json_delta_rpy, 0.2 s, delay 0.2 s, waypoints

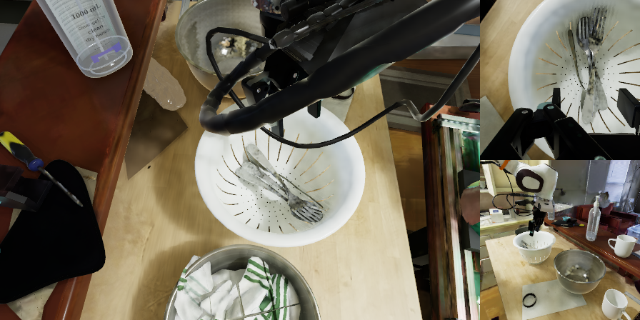R 444 44 219, -22 21 -95, 69 72 0, 62. Camera 465 303 579, 11 -44 -89, -97 -24 0

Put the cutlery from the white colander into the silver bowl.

{"arm": {"position": {"x": 2.5, "y": 31.5, "z": -80.0}, "rotation": {"roll": -0.1, "pitch": 0.4, "yaw": 0.1}, "grip": 0.52}}
